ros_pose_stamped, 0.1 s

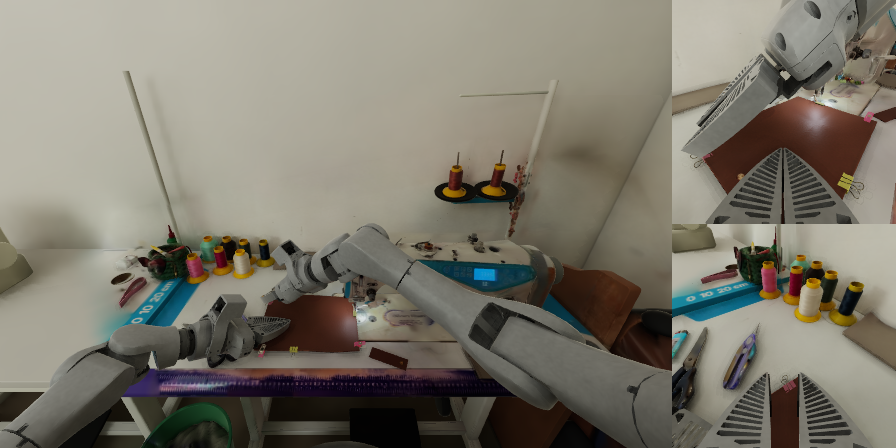R 476 210 56, 43 60 -67, 82 -58 1, 35. L 401 158 20, 60 -67 -44, -75 -67 -1, 0. Base. Camera -123 24 583, 89 0 -45, 0 -100 0
right_pose: {position: {x: 0.4755, y: 0.2096, z: 0.0559}, orientation: {x: -0.811, y: -0.422, z: -0.361, w: 0.185}}
right_gripper: {position: 0.0353}
left_pose: {position: {x: 0.4007, y: 0.1584, z: 0.0203}, orientation: {x: 0.774, y: -0.349, z: 0.483, w: 0.214}}
left_gripper: {position: 0.0000}
base: {forward: 0.0000, left: 0.0000, turn_left: 0.000}

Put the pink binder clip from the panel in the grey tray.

right_pose: {position: {x: 0.4742, y: 0.2103, z: 0.0551}, orientation: {x: -0.810, y: -0.423, z: -0.361, w: 0.185}}
right_gripper: {position: 0.0350}
left_pose: {position: {x: 0.3995, y: 0.1603, z: 0.0144}, orientation: {x: 0.777, y: -0.350, z: 0.479, w: 0.211}}
